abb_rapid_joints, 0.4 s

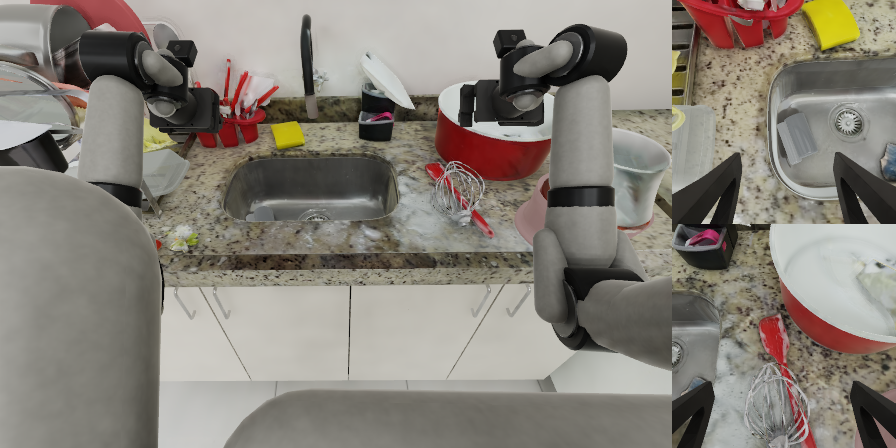R joints -23 2 7 -114 28 89 20, 643 -200 225, 72 1 -69, 1 -100 0, 86. L joints -25 25 13 -108 29 84 -4, 639 330 216, 70 -1 -71, -2 -100 -1, 57. Torso joints 688. Base. Camera 65 59 532, 70 3 -72, 2 -100 -2
T_ROB_R: MoveAbsJ [-22.9,1.9,7.3,-114.1,28.4,89.4,19.7], vmax, fine, tool0;
T_ROB_R: g_MoveTo 86.3;
T_ROB_L: MoveAbsJ [-24.8,24.9,13.4,-108.1,28.7,84.0,-3.7], vmax, fine, tool0;
T_ROB_L: g_MoveTo 57.4;
Set_torso [688.1];
Set_base [0.0,0.0,0.0];

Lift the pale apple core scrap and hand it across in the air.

T_ROB_L: MoveAbsJ [-24.9,34.9,8.0,-105.4,31.3,86.7,-11.0], vmax, fine, tool0;
T_ROB_L: g_MoveTo 58.2;
Set_base [-0.2,-0.1,0.0];
